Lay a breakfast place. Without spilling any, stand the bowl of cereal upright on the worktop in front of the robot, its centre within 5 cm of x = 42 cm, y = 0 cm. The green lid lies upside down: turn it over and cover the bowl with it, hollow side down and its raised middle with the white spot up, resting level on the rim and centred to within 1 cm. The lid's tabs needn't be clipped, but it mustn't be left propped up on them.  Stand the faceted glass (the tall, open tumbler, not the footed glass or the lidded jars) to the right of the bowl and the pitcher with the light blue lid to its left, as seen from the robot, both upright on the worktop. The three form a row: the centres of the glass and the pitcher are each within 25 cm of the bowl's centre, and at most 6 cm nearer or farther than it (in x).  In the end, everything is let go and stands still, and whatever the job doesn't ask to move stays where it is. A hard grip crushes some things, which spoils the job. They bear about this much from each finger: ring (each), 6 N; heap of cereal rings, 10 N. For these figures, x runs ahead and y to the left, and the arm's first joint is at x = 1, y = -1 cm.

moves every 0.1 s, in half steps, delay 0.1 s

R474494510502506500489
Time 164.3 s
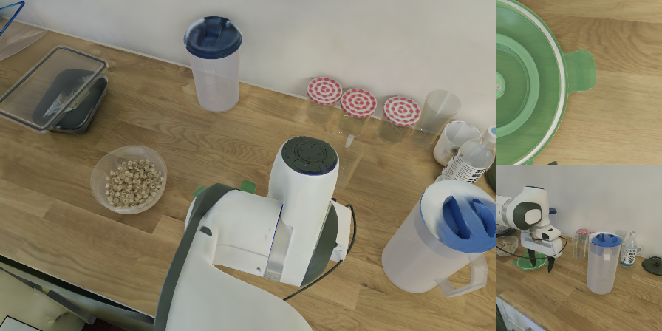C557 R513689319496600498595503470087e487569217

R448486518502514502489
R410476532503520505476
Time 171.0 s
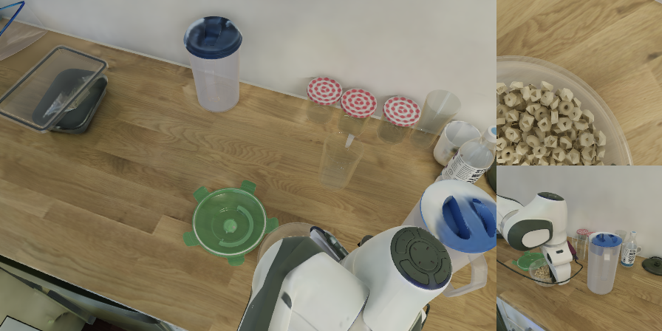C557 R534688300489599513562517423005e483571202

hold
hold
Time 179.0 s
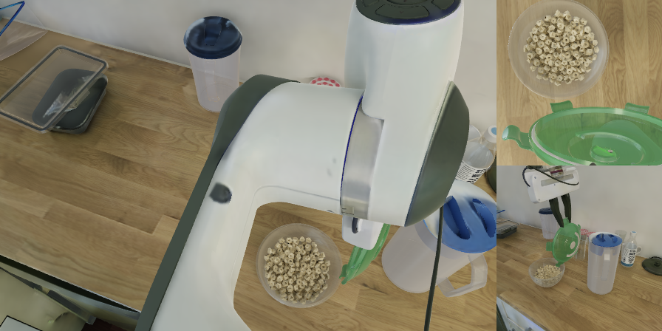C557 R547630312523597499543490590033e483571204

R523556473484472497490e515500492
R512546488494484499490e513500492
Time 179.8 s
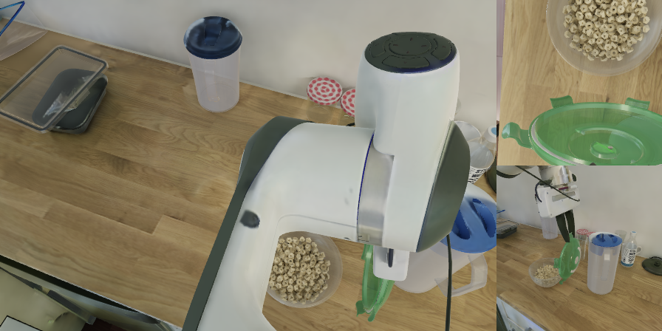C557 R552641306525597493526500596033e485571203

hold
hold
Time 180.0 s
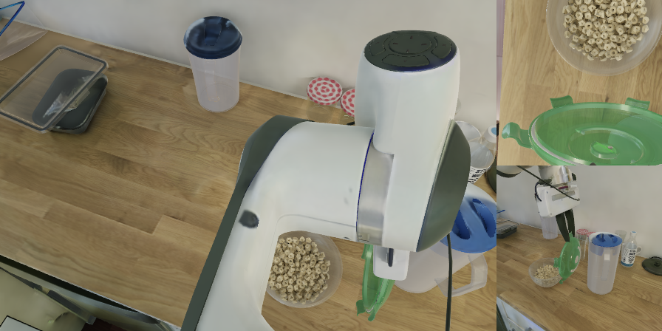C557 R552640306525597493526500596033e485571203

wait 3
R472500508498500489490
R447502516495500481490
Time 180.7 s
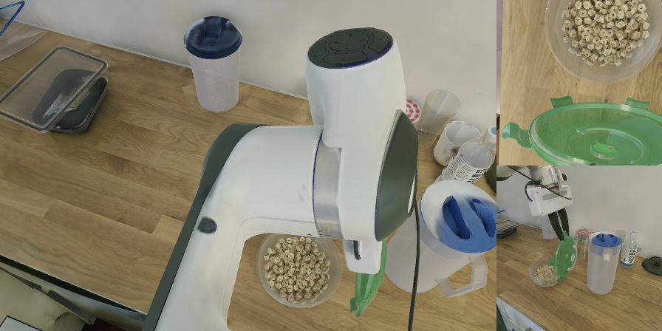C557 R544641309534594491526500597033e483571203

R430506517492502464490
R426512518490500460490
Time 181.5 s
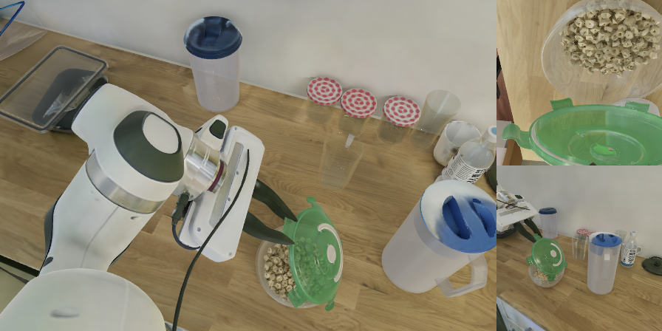C557 R514650316579558479526500597033e480570220

R452556521489500458490
R456560519489502458490
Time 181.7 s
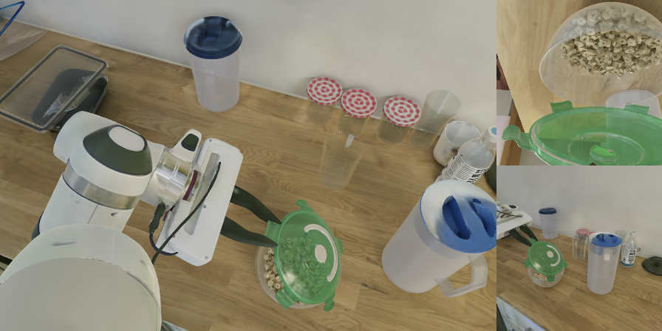C557 R509656317587544477525500597033e482571233

R463566516489502458490
R465570517489500458490
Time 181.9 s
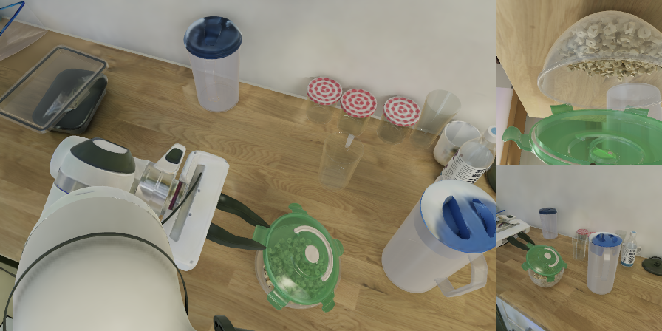C557 R505662318592529475526501597033e485576249

R478556511493500466490
R486540510496502473490
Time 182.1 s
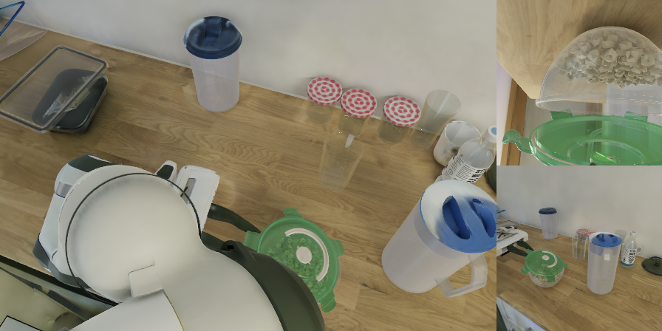C557 R501670319596515475525501597033e486584263

R497528506498502488490
R497526504
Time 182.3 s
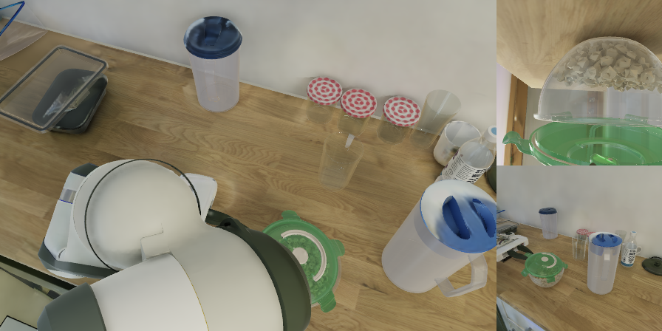C557 R501674320596507474526500597033e485589271

R502524500
R506520501
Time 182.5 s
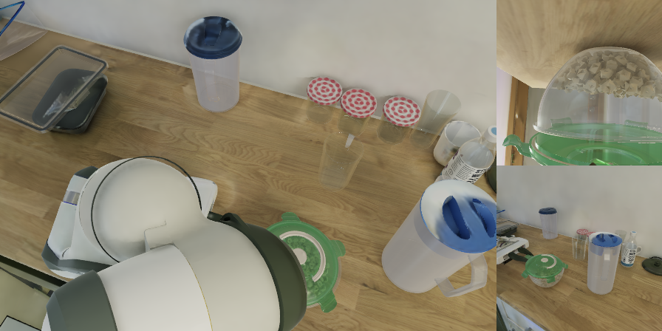C557 R501677320596506474526501596033e485591273

R510518500
R512516500
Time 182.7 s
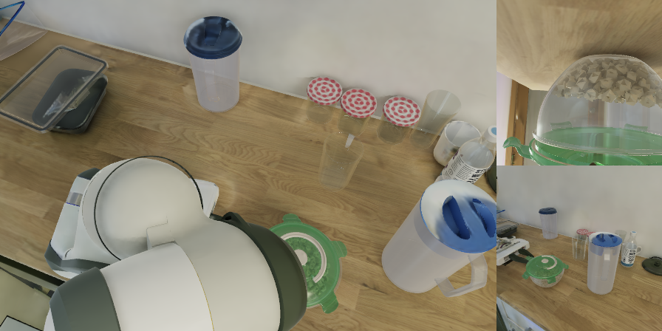C557 R501678319596506474526501596033e485592273

R512512498
R514512498
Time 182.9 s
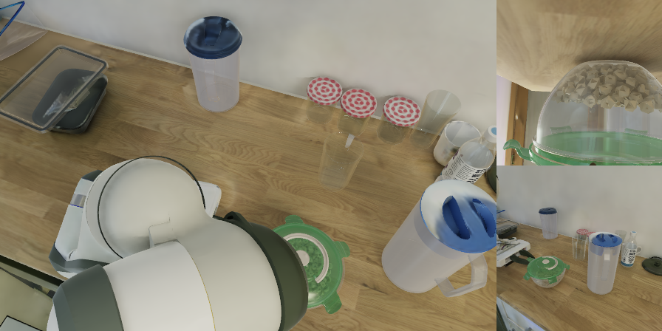C557 R502680319596506474526501596033e485592274

R510508500
R504506501
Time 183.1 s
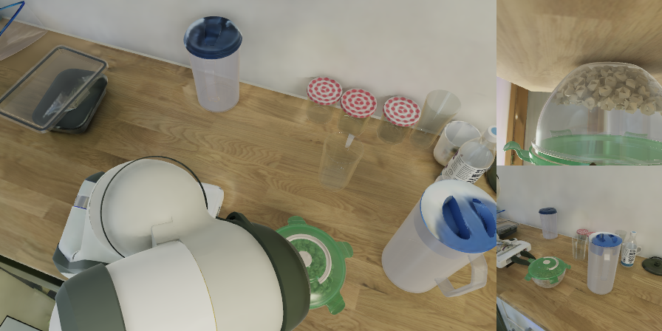C557 R504681319596506474527501596033e486592274

hold
hold
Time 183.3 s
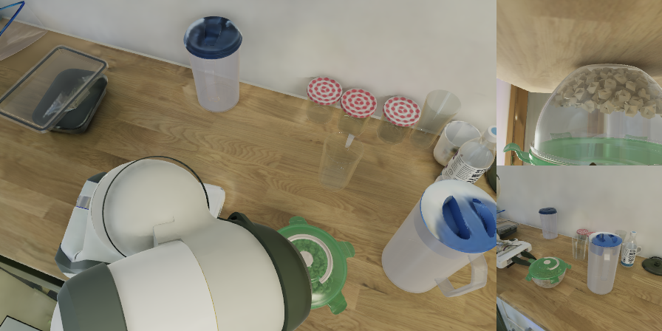C557 R504681319596506474526500596033e486592274

hold
R500502502500498500523
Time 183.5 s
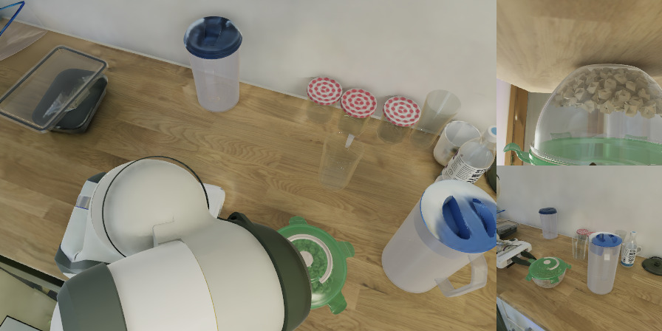C557 R504681319596506474526500596033e486592274

R500502502500498500523
R500502500500500500519
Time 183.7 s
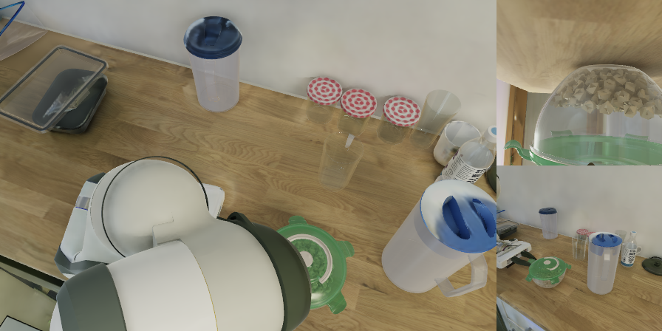C557 R504681319596506474526500597044e486592274

hold
hold
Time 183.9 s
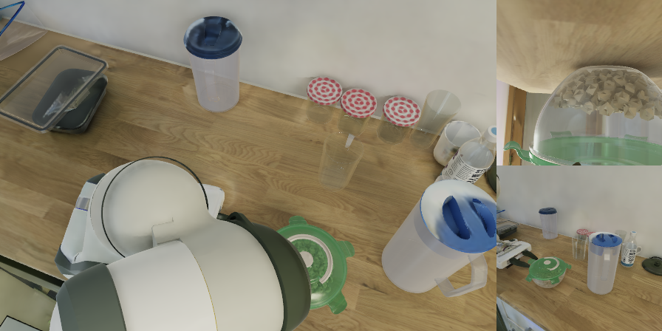C557 R504681319596506474526500597055e486592274

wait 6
R483476505506502503500
R464450508511506508500
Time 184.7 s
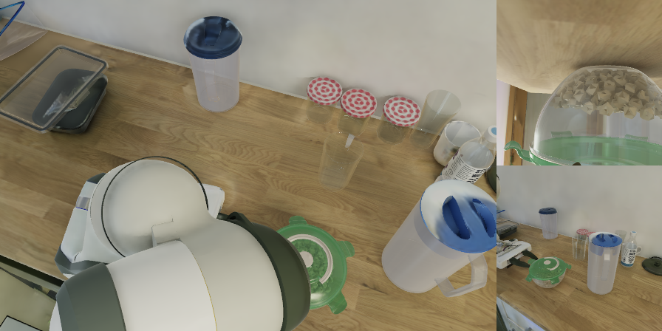C557 R504681319596507474526500596055e486592273

R485426492523514520500
R519424471534520530500
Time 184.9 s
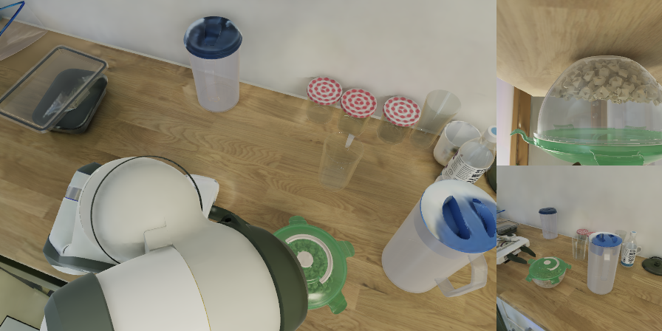C557 R500675320595512471530495595055e485588269

R571440449541524535500
R587450437541524535500
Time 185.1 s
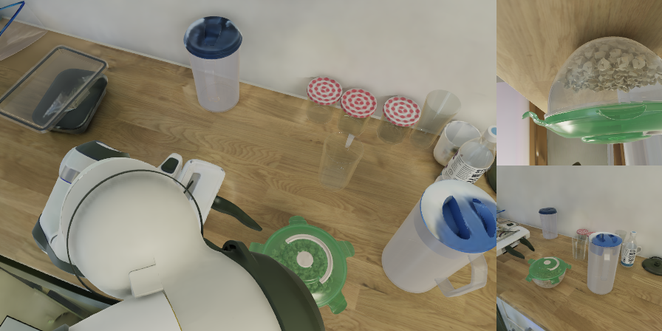C557 R501669318592523467536488592055e486582261

R590458434541524535500
R589456437543524537500
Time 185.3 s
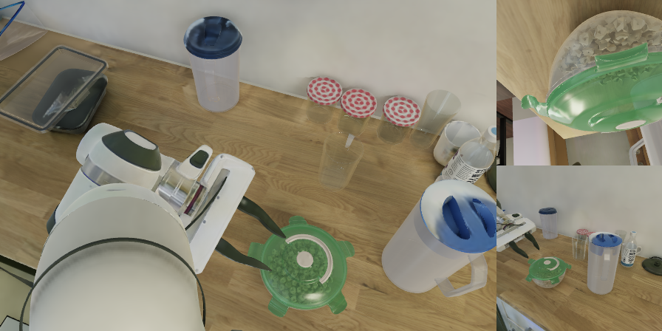C557 R512662310582543463550478584055e485573238

R588458443543522537500
R592462448541522535500
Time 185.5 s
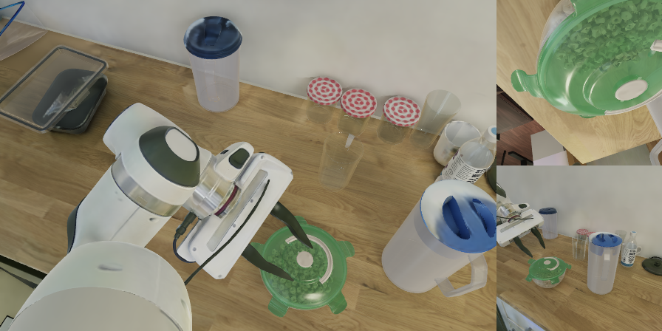C557 R522656304572560464561472574055e480570220

R594466457541524535500
R595466465541524535500
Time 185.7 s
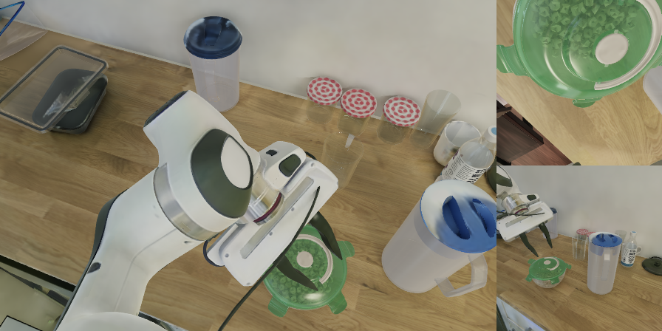C557 R531652299560573468571470564055e477571207

R598468471543524535500
R597470475541522535500
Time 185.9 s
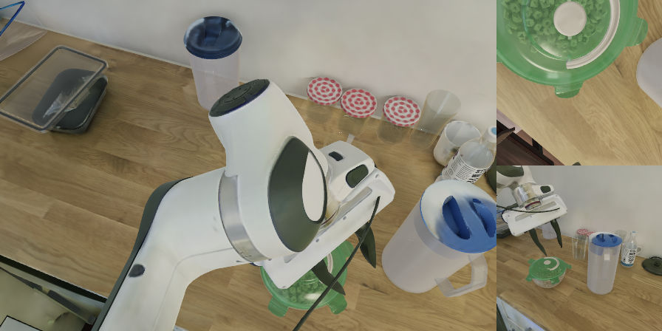C557 R541648296547585475580471552055e476572200

R600472484541522535500
R601470492541524535500
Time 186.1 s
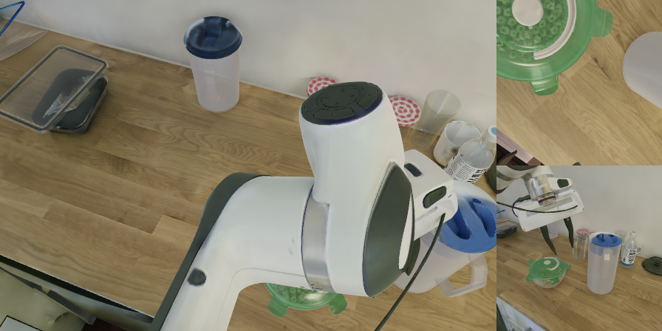C557 R552645293534593486588474539055e477573196

R602472496543524535500
R606472497543524535500
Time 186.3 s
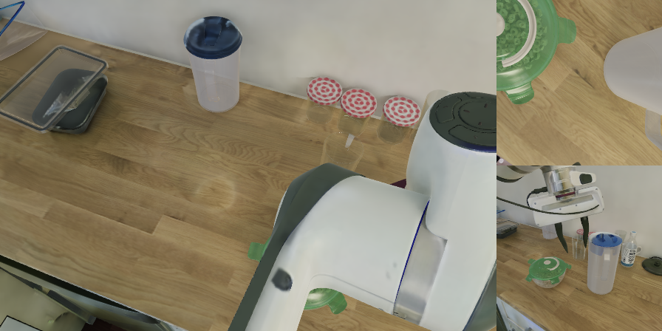C557 R562642292520598498594481527055e480573196

R596474497538520530500
R585476500532518527500
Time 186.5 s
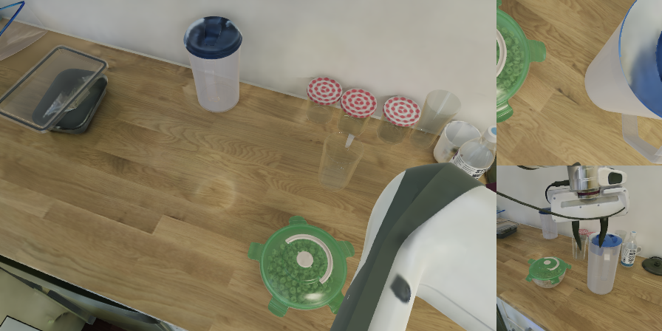C557 R573639291509599512598490515055e484572198

R552484502521512518500
R531490499513504510500
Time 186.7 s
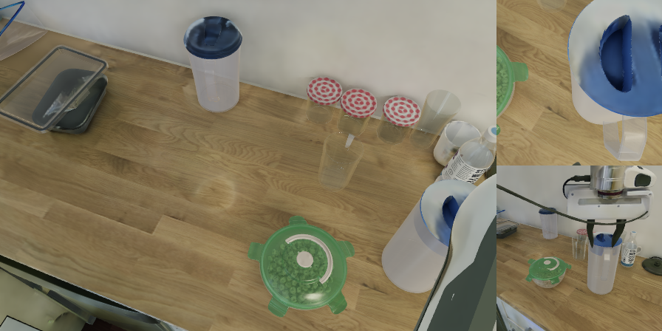C557 R581637291501597522600497508055e488571201

R504496503
hold
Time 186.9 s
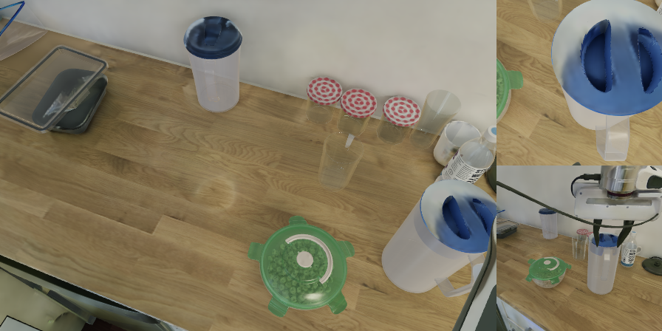C557 R583636291499597525600500507055e490571202

hold
hold
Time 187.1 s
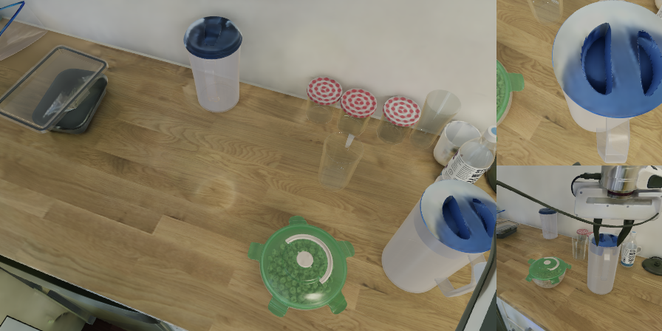C557 R583636292498597526600500507055e490571202

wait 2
R505524509
R507548519500496500500
R508568528
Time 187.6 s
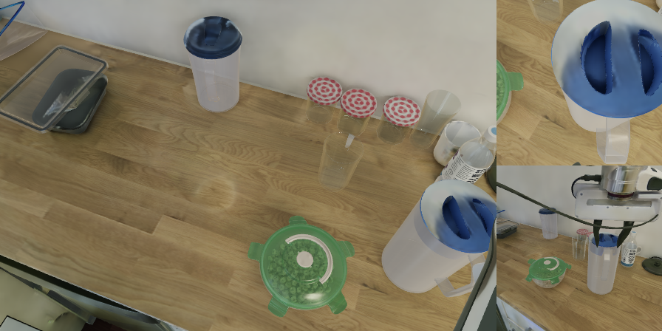C557 R584638292498597525600500508055e491571203

R506566527
R501550518
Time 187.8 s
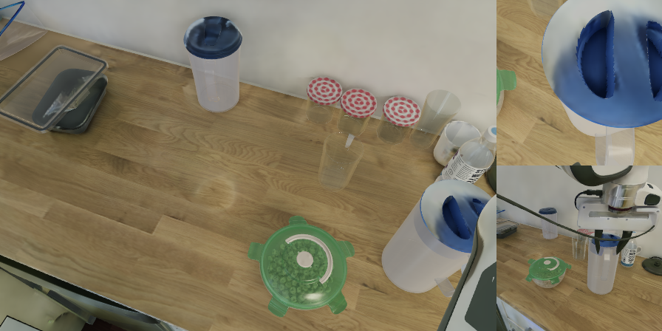C557 R584646295498597525600500509055e493570206

R498540514
R498532510
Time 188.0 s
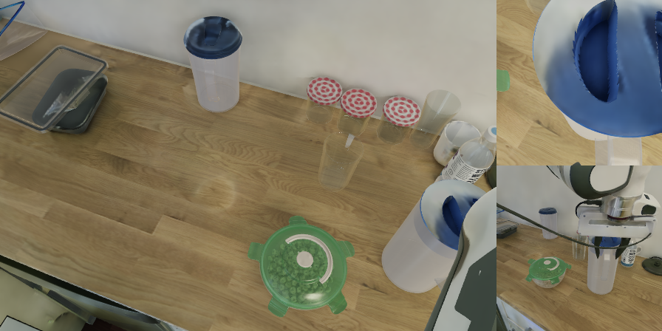C557 R584650297498597525600500509055e493570207

R498530510
R499518506502498500460
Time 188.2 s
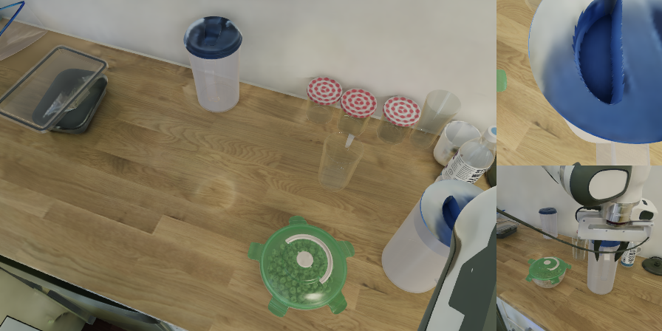C557 R584654298498597525600500509055e494570208

R500506502502498500460
R500498500500500500460
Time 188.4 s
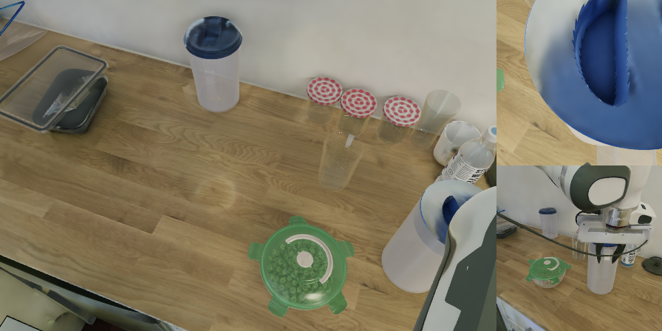C557 R584656298498597526600500510031e495570209

R500498500500500500478
R498498500500500500479
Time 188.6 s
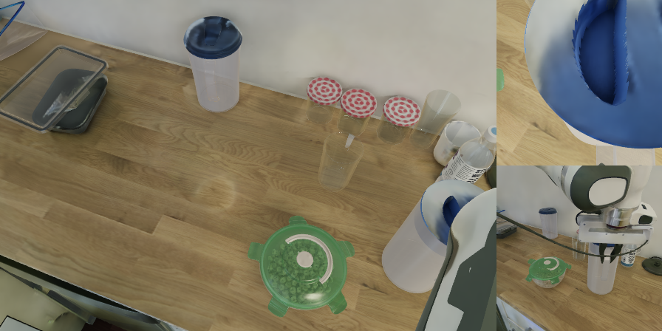C557 R584656298498597526600500510021e495570209

R500498500500500500479
R500498500500500500479
R498468500
R496440501
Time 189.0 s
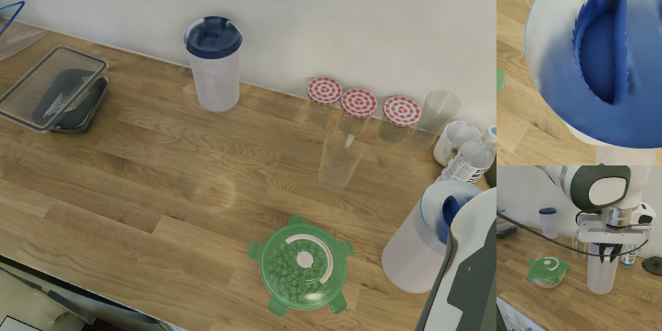C557 R584655298497597526600500510021e494570208

R492396501
R490380498
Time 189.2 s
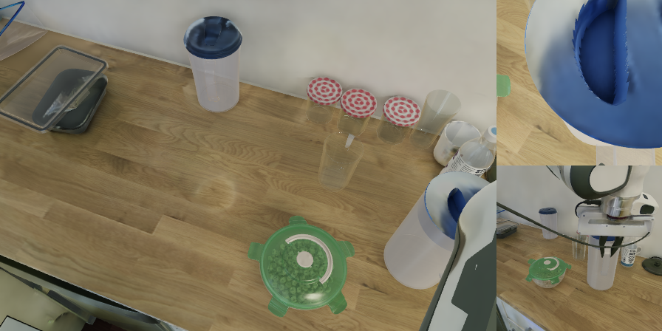C557 R584647299498596526599500510021e493570207

R482374501
R473378502
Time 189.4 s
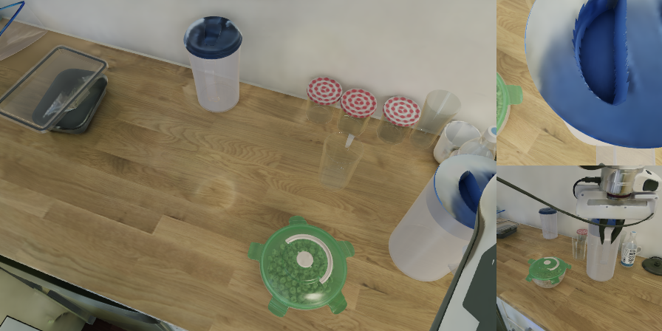C557 R582634299498596526599500510021e492570205

R438406508
R411428512
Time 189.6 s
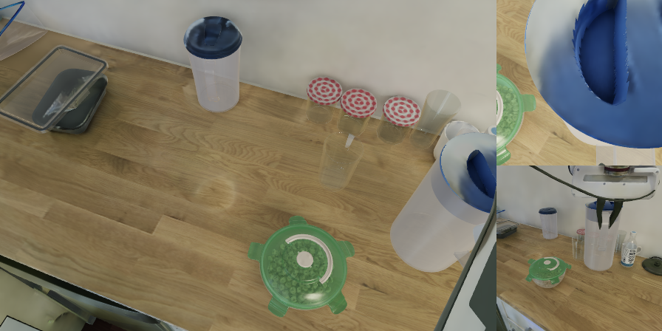C557 R578622299497596526599500510021e490571204

R384466514
R380488513
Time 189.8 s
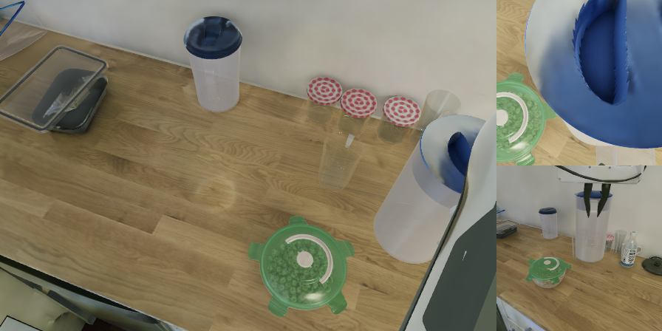C557 R568616301497597526599500510021e487571200

R378504513
R378504517
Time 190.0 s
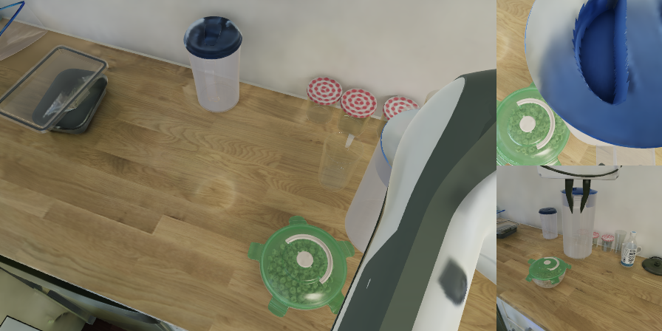C557 R555615302497597525599500510021e482573194

R377500519
R378500517
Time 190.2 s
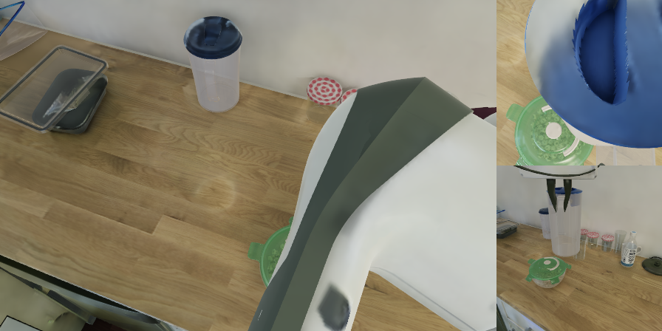C557 R542615303497597525599500510021e478575190

R378500517
R378500517
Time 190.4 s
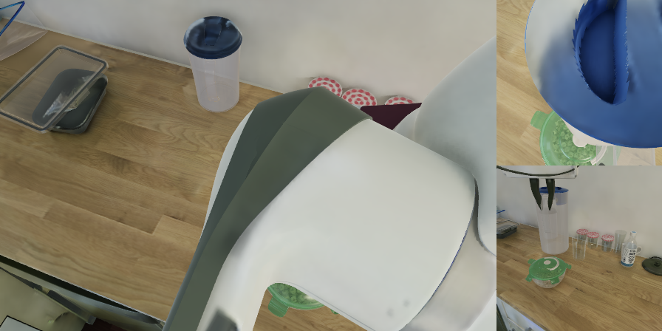C557 R529615305497597525599500510021e475577186

R378500517
R378500517
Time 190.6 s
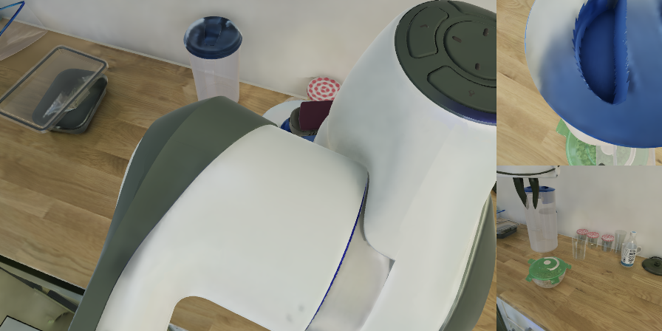C557 R516615306498597525599500510021e472579182

R378504517
R380508517e497510481
